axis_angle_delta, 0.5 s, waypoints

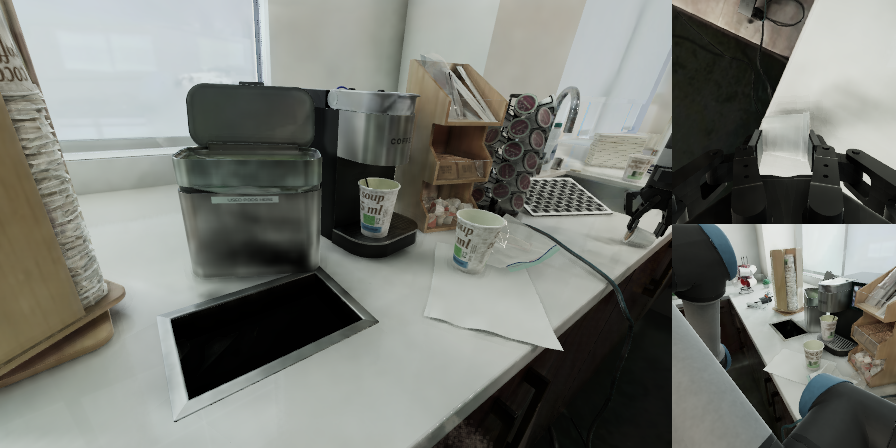R 369 -543 47, 0 0 -100, 92 38 0, 37. Camera 267 489 332, 73 -53 -42, -57 -82 5

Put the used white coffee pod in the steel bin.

position: 0.3 1.1 5.0; gripper: 0.0
